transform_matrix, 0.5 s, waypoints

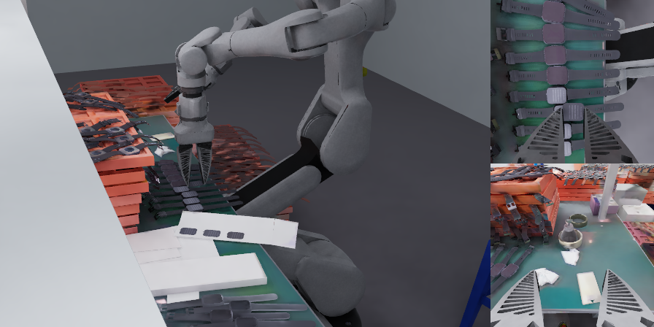R 190 -288 123, 75 -1 -66, -1 -100 0, 119. L 249 143 50, -1 0 -100, -100 7 1, 37. Base. Camera 741 1809 813, -33 -86 -38, -93 36 0
right matrix: 0.658 -0.006 0.753 0.190 -0.001 -1.000 -0.007 -0.288 0.753 0.003 -0.658 0.123; gripper: 0.119
left matrix: -0.072 -0.997 -0.008 0.249 -0.997 0.072 0.004 0.143 -0.004 0.008 -1.000 0.050; gripper: 0.037
base: 0.000 0.000 0.000

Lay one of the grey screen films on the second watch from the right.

right matrix: 0.657 -0.006 0.754 0.190 -0.001 -1.000 -0.007 -0.288 0.754 0.004 -0.657 0.123
left matrix: -0.034 -0.999 0.005 0.271 -0.999 0.034 0.009 0.109 -0.009 -0.005 -1.000 0.048; gripper: 0.033
